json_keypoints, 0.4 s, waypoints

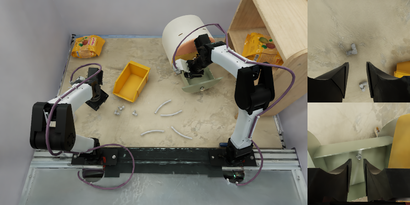R 402 -140 81, 13 45 -88, 94 23 25, 25. L 259 316 39, 30 32 -90, 82 -56 8, 40. Camera -168 31 879, 46 1 -89, 1 -100 -1
{"right": {"points": [386.6, -194.5, 186.9, 380.8, -145.5, 75.2, 423.1, -135.4, 86.4]}, "left": {"points": [223.2, 278.0, 146.8, 283.9, 299.0, 41.0, 234.2, 332.9, 36.4]}}

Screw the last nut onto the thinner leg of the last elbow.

{"right": {"points": [386.7, -194.5, 186.8, 380.7, -145.6, 75.1, 423.0, -135.4, 86.3]}, "left": {"points": [233.6, 276.7, 141.0, 289.5, 315.7, 37.6, 234.5, 341.5, 35.5]}}
